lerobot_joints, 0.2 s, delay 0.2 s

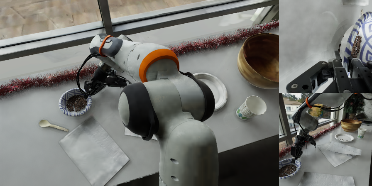R joints -1 52 20 -87 33 110 -42, 541 327 28, -48 63 -61, -38 48 79, 13. Camera 144 92 826, 45 -2 -89, -5 -100 1
{"j1.pos": -1.3, "j2.pos": 51.7, "j3.pos": 20.2, "j4.pos": -87.1, "j5.pos": 32.7, "j6.pos": 109.7, "j7.pos": -41.8, "grip.pos": 15}

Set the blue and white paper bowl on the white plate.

{"j1.pos": -0.3, "j2.pos": 41.6, "j3.pos": 19.8, "j4.pos": -93.3, "j5.pos": 31.7, "j6.pos": 110.9, "j7.pos": -37.5, "grip.pos": 15}
